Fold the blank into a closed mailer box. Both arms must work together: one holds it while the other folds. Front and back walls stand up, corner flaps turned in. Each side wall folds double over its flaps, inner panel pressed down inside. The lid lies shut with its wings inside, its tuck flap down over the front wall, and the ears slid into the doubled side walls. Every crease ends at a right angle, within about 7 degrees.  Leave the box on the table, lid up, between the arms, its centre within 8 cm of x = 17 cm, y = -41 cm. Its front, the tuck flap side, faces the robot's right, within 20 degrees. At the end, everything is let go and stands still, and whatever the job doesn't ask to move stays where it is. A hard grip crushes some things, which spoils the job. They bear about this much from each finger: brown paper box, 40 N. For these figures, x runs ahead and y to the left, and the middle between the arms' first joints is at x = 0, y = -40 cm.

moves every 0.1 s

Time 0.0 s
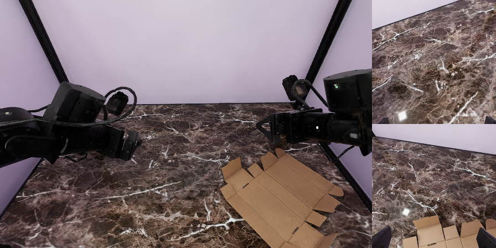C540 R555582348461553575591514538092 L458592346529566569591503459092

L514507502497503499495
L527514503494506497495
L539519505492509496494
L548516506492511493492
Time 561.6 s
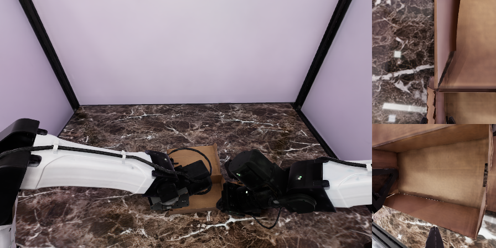C540 R520630315448581526585552507000 L486641328494591542599502510016

R511515488500503498500
R509514495500503498500
R506510499
R504507502
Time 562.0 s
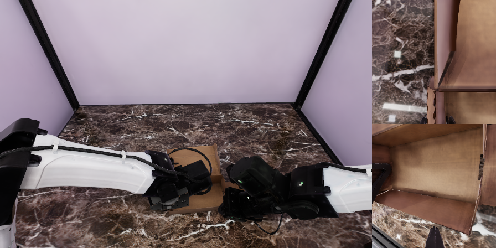C540 R521632313449582527585551507000 L486641328494591542599502510016

R505509503
R506510504
R506511503
R506510504
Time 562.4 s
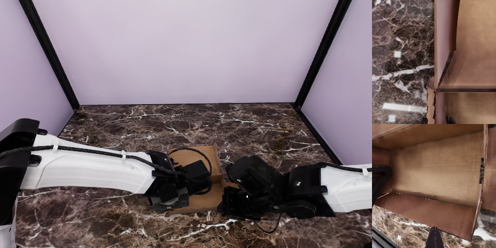C540 R521632314449581527585552506000 L486641328494591542599502510016

R506509503
R506509503
R506509502
R504508502
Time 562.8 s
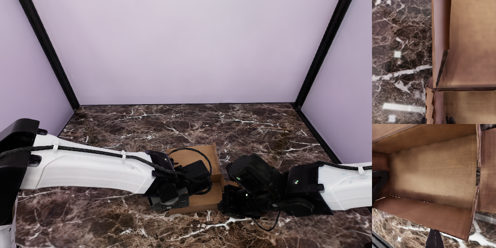C540 R522633316449582528586551505000 L486641328494591542599502510016

R504507502
R503506501
R503505500
R502504499
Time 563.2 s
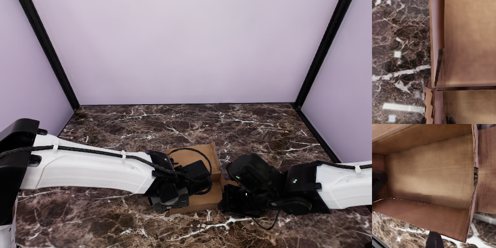C540 R522634317450582528586551505000 L486641328494591542599502510016

R502504498
R502504498
R502504498
R503504498
R503504498
R503504498
R503504498
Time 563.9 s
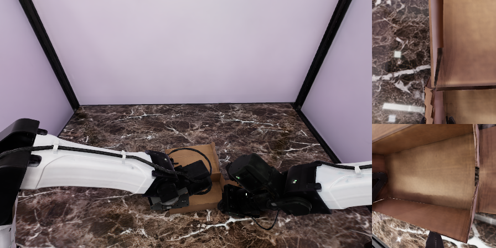C540 R522634317449582528586551505000 L486641328494591542599502510016

R503504498
R502502499
R501501499
hold
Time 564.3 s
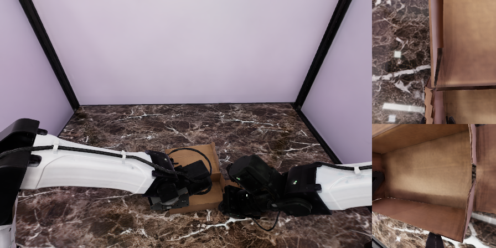C540 R522635316450582527586551505000 L486641328494591542599502510016

hold
L499499500
hold
L499499500500500500495
L499499500500500500495
L499499500500500500494
L499499501
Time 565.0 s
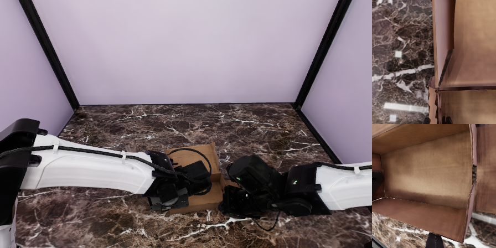C540 R522635316450582527586551505000 L486641327493591542599503510010

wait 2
L501498501
L501498501
L501498501
L501498501
L501498501
R500501501 L501498501
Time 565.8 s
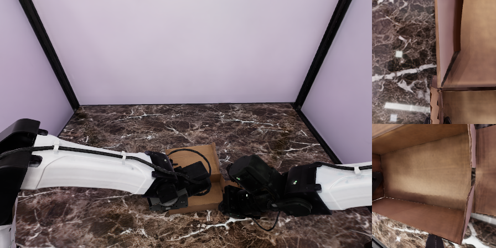C540 R522635316450582527586551505000 L485642327493591541599503510009

L501498501
R500501502 L501498501
R500501503 L501498501
R500501503 L501498500
R499501504 L502498500
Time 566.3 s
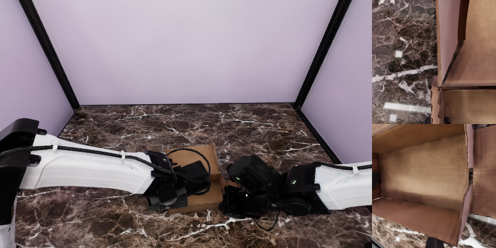C540 R523636317451583527586550505000 L485642328493591542599503510009

R499500504 L502499500
R498500504
R497499504
R497498504
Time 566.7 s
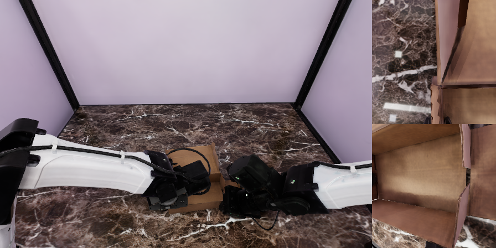C540 R523637317452583527587549505000 L485641328494591542599502510009

R496498504
R496497503
R496496503
R496496503
R496496503
R496496503
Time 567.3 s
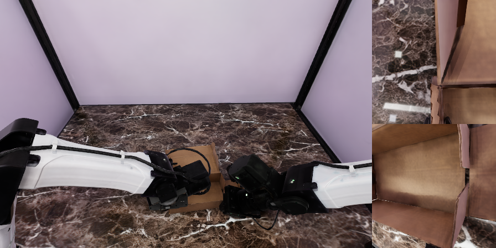C540 R523637317452583527587549505000 L485641328494591542599502510009

R496496503
R496496502
R496496502
R497497502
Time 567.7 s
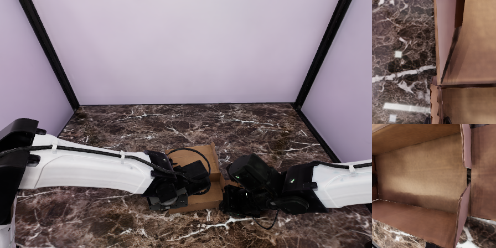C540 R523637318451583527587550505000 L485641328494591542599502510009

R497497502
R498497502
R498498501
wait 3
R500500501
R500500502
R500500502
R500500503
R500501503
R500501504
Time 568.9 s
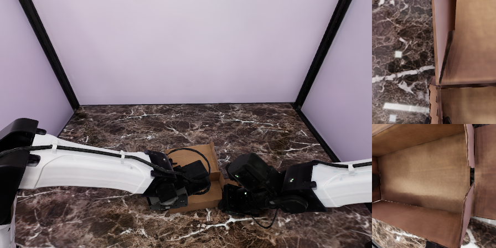C540 R522636318450582527586550505000 L485641328494591542599502510009

R500501504
R500501504
R500500503
R501501503
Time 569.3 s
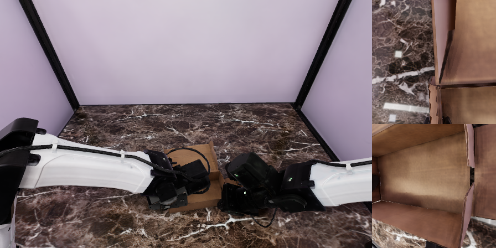C540 R522636319450582527586551505000 L485641328494591542599502511009

R501500503
R501500503
R501500503
R501500502
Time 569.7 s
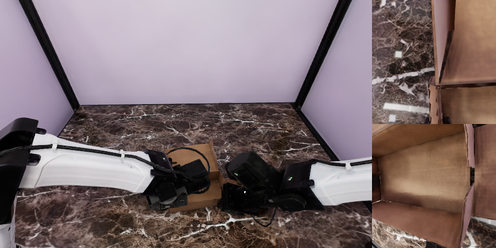C540 R522636319450582527586551506000 L485641328493591542599502511009

R501501502
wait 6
R500500502 L501500498
R500501502 L501500498
R500501502 L500500498
R500500503 L500500497
R500500503 L500500497499502500500
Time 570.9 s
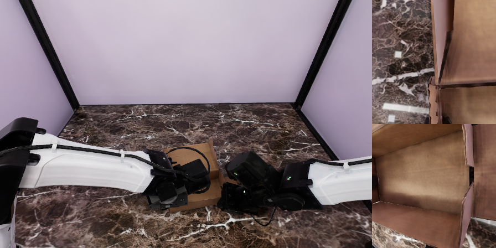C540 R522637319450582527586550505000 L485641328494590542599502511009

R500500503 L500500497
R500500503 L500500497
R500500502 L500500497
R500499502 L500500497
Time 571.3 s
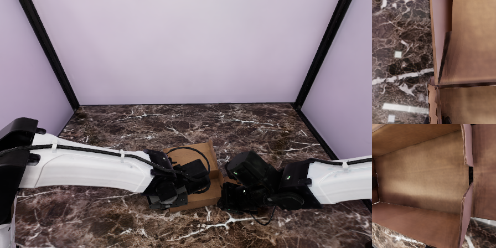C540 R522637320450583527586550506000 L485641329494590542599502511009

R500499502 L500500497
R500499502 L500500497
R500499502 L500500498
L500500498
L500500497
L500500498
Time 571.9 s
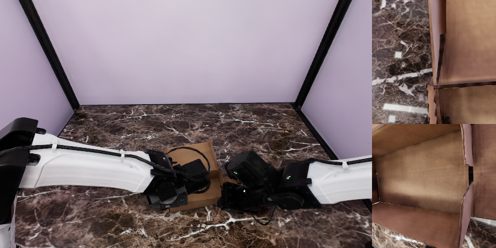C540 R522637320450582526586550506000 L485641329494590542599502511010

L500500498
L500500498
L500501498
L500501498
L500501498
L500500498
R500500499
R500500498 L500501499
R500499496
R500499494
R500499493
R501499491 L499501500499499500500
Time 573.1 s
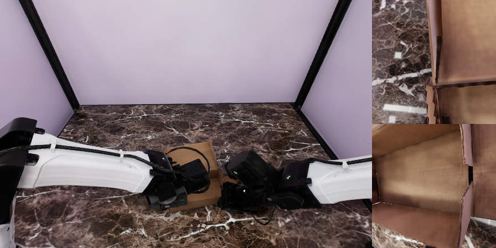C540 R522637320450582527586550506000 L485641329494590542599502510010

R501498490
R501498488
R501495486
R502493485
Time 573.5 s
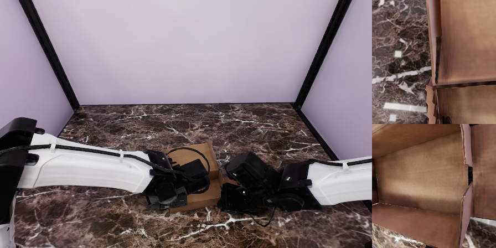C540 R522637319451583528587549505000 L485641328494591541600502510010

R503488484 L500499502
R503485483 L499499503
R503482484 L498499504
R503480486 L498500506502498501500
